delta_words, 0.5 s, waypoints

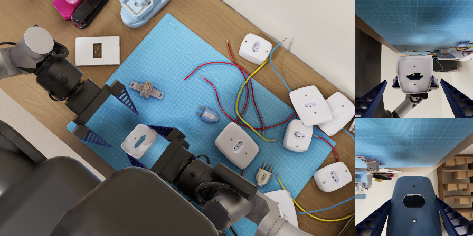R -91 1010 120, -70 49 52, -59 0 -80, 84. L -138 1009 154, 69 47 -55, 61 2 79, 102. Camera 1127, 0 98 18, 100 0 0

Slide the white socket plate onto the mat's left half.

R tipaway 0 close 16 L right 27 down 17 near 20 tipleft 1 open 1
